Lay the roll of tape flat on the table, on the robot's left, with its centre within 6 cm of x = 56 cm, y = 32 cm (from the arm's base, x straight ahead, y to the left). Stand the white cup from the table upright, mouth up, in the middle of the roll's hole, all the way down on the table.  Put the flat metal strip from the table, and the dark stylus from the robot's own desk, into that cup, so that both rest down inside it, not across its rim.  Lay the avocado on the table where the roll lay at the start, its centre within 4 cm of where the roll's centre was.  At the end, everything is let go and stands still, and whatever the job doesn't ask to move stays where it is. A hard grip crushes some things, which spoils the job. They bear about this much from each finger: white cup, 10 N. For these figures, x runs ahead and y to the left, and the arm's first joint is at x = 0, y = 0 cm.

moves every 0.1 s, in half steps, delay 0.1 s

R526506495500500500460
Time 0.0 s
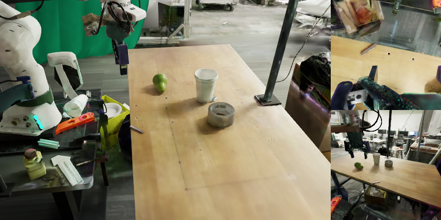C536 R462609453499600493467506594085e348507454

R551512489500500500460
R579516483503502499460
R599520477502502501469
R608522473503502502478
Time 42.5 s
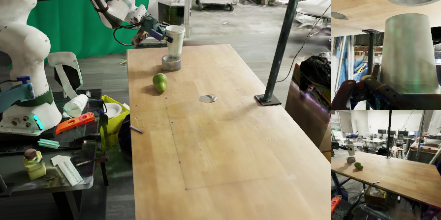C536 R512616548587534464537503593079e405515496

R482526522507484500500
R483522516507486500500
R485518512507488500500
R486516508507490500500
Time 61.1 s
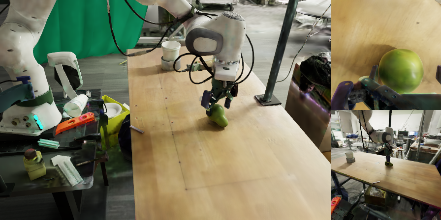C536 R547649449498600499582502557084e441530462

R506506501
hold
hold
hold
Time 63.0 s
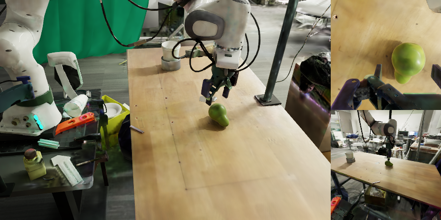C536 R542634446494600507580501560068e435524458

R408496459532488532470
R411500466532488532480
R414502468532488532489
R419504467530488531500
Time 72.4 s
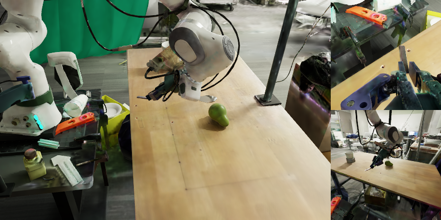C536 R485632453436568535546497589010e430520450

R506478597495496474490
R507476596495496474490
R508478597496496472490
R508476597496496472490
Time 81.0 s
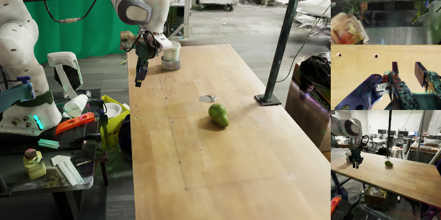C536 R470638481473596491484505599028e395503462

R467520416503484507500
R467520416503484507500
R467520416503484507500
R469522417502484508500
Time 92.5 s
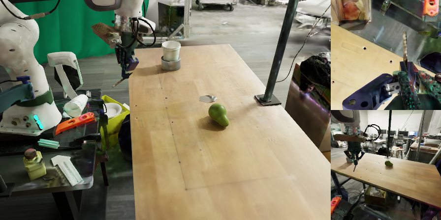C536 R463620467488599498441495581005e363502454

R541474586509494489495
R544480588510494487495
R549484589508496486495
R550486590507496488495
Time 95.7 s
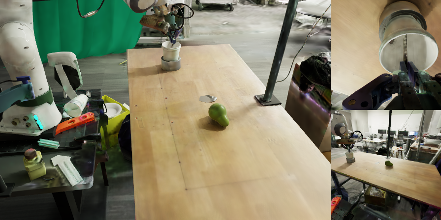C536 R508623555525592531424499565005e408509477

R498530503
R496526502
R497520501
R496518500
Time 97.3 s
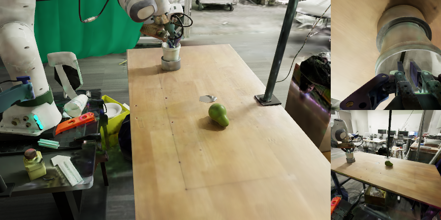C536 R508632556526591531423500564013e413511479

R500496496
R499496497
R499496497
R498496499
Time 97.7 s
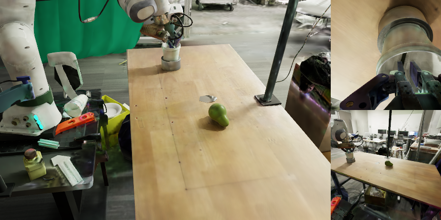C536 R508632555526591531423500564013e413511480

hold
hold
hold
hold
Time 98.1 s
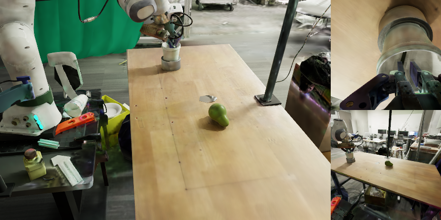C536 R508631555526591531423501564013e412511479

hold
R500472500
R500444500
R499406502
R498378503
R504362512500502504540
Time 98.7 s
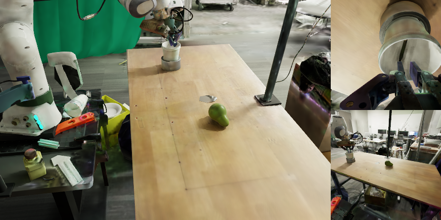C536 R508624555527591531423502563013e409509477

R512358519500502504540
R511402516500502504540
R510448514500502504540
R506488509500502504540
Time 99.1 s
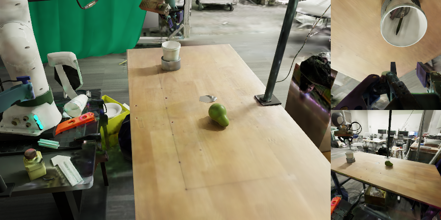C536 R509604557528591532422502563037e401505473

R506506509499502506540
R506508509499502506534
R506508509500502504525
R510504511500502504516
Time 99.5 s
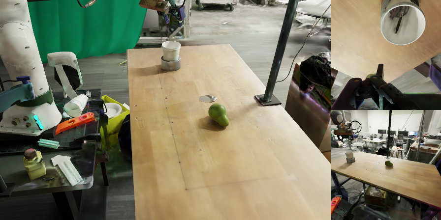C536 R508603556527591531422501563073e400505473

R508502510501502503508
R507500507
R504500505
hold
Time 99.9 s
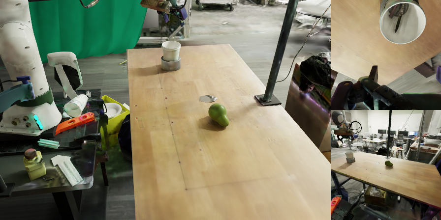C536 R509604558526591531423500564085e402506474

hold
hold
hold
hold
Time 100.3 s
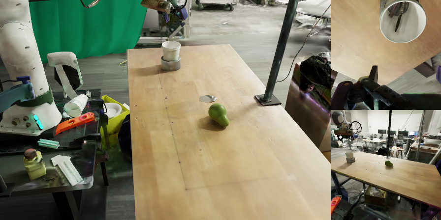C536 R510604558526591531423500564085e402506474

hold
hold
hold
hold
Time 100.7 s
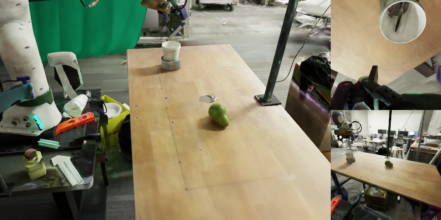C536 R510604558526591531423500564085e402506474

hold
hold
hold
hold
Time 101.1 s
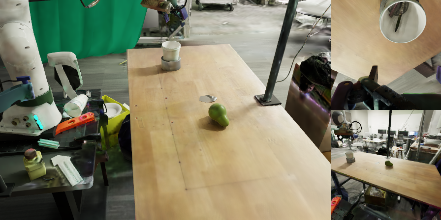C536 R510604558526591531423500564085e402506474

hold
hold
hold
hold
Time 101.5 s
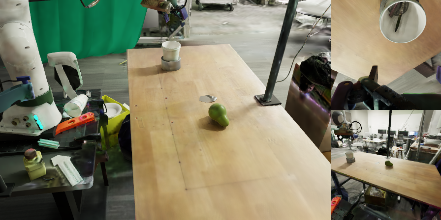C536 R510604558526591531423500564085e402506474

done
